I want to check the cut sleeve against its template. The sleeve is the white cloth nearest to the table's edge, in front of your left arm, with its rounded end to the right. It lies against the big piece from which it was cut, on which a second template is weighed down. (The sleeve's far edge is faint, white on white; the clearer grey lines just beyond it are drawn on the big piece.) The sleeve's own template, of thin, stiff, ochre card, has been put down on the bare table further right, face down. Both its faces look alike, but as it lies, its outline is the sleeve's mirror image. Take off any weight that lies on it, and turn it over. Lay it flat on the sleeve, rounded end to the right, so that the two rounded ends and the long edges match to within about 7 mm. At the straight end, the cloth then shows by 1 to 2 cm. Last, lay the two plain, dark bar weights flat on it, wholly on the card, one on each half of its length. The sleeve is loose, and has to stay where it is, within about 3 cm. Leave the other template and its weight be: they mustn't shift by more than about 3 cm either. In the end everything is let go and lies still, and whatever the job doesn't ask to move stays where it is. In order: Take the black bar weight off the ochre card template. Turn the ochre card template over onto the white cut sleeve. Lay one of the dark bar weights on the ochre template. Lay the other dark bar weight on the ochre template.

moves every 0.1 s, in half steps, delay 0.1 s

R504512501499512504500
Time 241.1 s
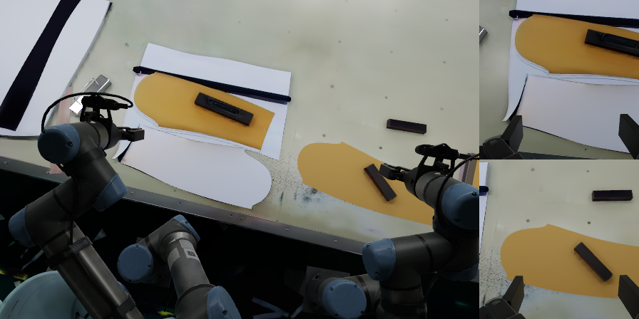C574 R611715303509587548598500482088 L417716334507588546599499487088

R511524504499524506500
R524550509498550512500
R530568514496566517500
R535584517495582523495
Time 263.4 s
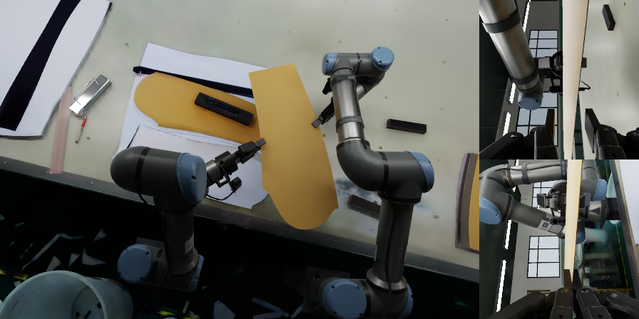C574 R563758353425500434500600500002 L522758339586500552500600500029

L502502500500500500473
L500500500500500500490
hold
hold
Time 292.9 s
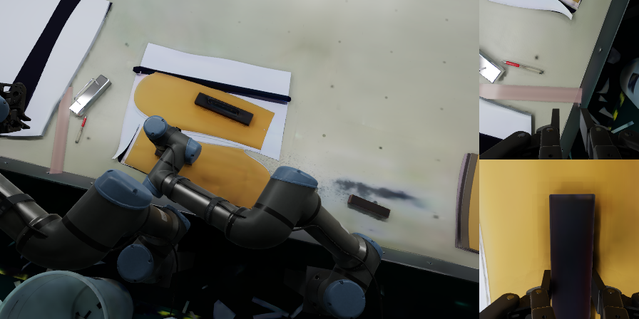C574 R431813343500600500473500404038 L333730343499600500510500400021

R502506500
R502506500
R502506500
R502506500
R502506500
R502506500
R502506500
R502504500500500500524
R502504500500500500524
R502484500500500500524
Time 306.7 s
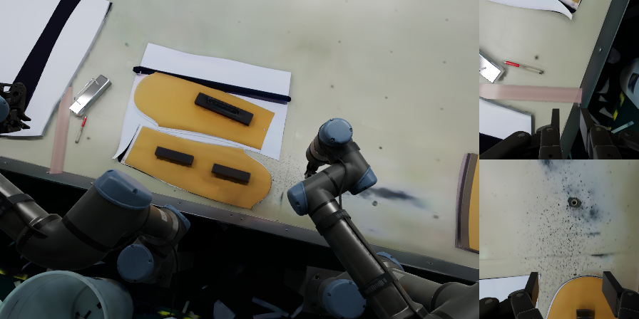C574 R559764319499600499474499403062 L333730343499600500510500400021

hold
hold
hold
hold
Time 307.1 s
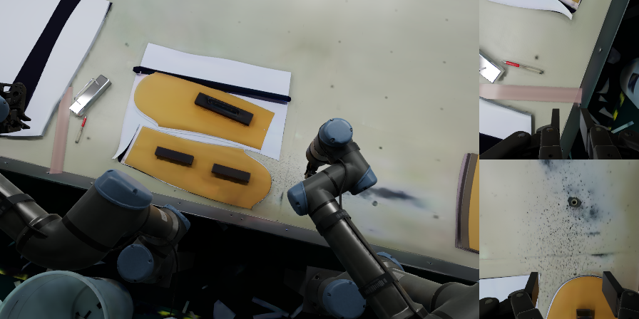C574 R559764319499600499474499403062 L333730343499600500510500400021

hold
hold
hold
hold
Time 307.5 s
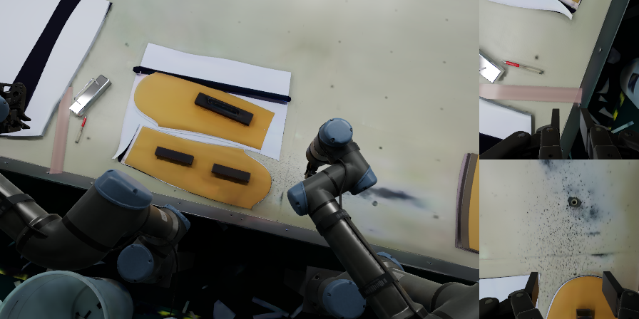C574 R559764319499600499474499403062 L333730343499600500510500400021

done
